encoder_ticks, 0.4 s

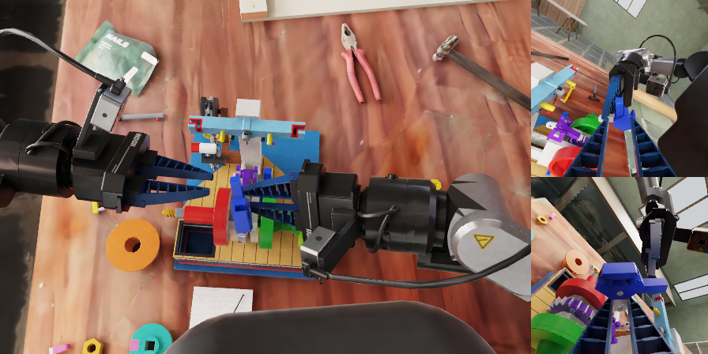R joints -22 -66 28 -132 78 -29 -11, 319 1 235, 24 93 -28, 56 10 82, 17. L joints -53 72 -54 -94 -10 -66 -22, 326 59 280, -17 -98 -9, -83 9 55, 27. Camera 134 -7 775, 37 -3 -93, -7 -100 0
1800,1292,2363,541,2931,1719,1925,17,1447,2862,1431,983,1934,1300,1798,27

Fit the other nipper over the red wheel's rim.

1791,1294,2370,540,2937,1725,1940,2,1447,2862,1431,983,1934,1299,1798,27
